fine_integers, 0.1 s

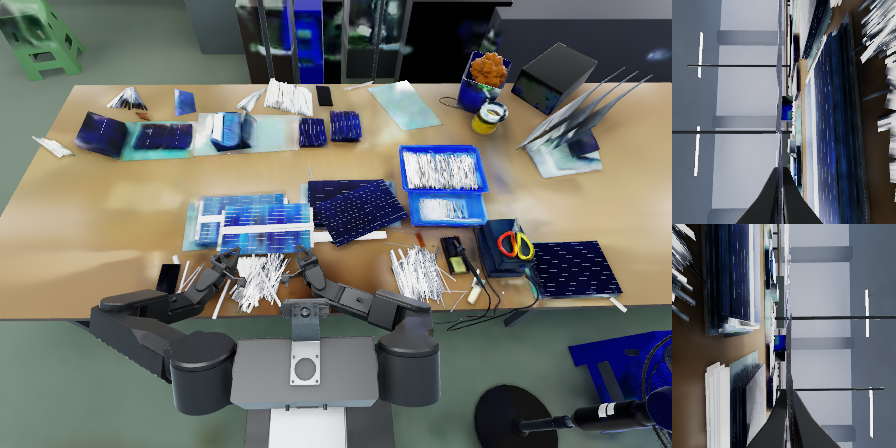R 471 60 80, 90 43 -1, 1 0 100, 2. L 464 276 80, 85 -52 -1, -1 0 -100, 2. Camera -132 -44 1197, 53 -2 -85, -2 -100 1
47118,5957,8027,9674,15371,15286,250,46407,27579,8016,-9010,16096,-15998,240

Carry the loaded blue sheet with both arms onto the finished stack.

49896,8563,8018,9635,15425,15334,0,48453,30450,8070,-9121,16003,-15898,61
